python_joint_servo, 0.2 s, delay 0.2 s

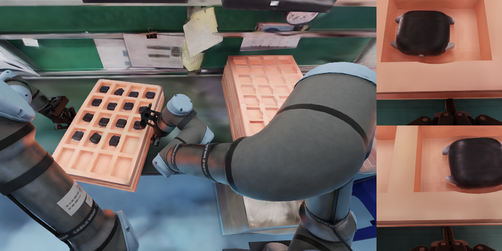R joints -42 -122 -111 -14 103 -28, 492 132 27, 9 43 -90, 98 -21 0, 0. L joints -51 -125 -91 -75 74 143, 569 492 26, -10 -43 -90, -98 21 1, 0. Camera 82 -2 768, 54 -3 -84, -4 -100 2
right.servo_j([-0.734, -2.124, -1.940, -0.252, 1.795, -0.484])
right.gripper.move(0.000)
left.servo_j([-0.899, -2.175, -1.590, -1.305, 1.294, 2.493])
left.gripper.move(0.000)

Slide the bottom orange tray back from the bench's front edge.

right.servo_j([-0.732, -2.114, -1.931, -0.269, 1.795, -0.483])
left.servo_j([-0.902, -2.163, -1.592, -1.316, 1.291, 2.490])
